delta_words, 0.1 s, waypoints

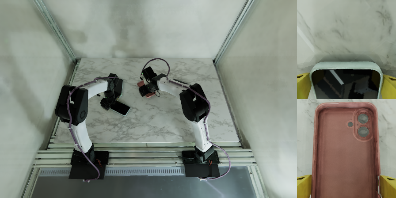R 2 802 538, -23 90 38, 85 -1 52, 75. L -241 837 450, -11 99 4, 51 2 86, 76. Camera 851, 1 87 50, 100 -1 0

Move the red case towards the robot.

R right 11 up 11 near 49 tipaway 3 ccw 4 tipleft 2 close 7 L right 1 down 18 near 16 tipnear 4 tipright 1 close 7
